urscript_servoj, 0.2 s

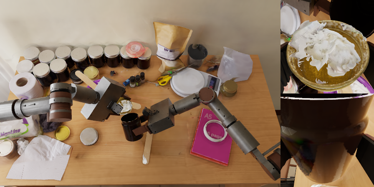R joints -66 81 67 -71 80 75 -41, 389 10 105, -22 86 -47, 81 -11 -58, 71. L joints -128 -70 158 -114 -31 72 46, 443 72 180, 23 -52 -82, -63 56 -54, 64. Camera 36 5 989, 49 0 -87, -1 -100 0
servoj([-1.1432, 1.4137, 1.1654, -1.2405, 1.3909, 1.3176, -0.7239]) # right
rq_move(5) # right
servoj([-2.2254, -1.2194, 2.7500, -1.9815, -0.5378, 1.2560, 0.8096]) # left
rq_move(27) # left

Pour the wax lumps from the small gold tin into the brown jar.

rq_move(148) # right
servoj([-2.2064, -1.2892, 2.7264, -1.9788, -0.4765, 1.3385, 0.8824]) # left
rq_move(37) # left
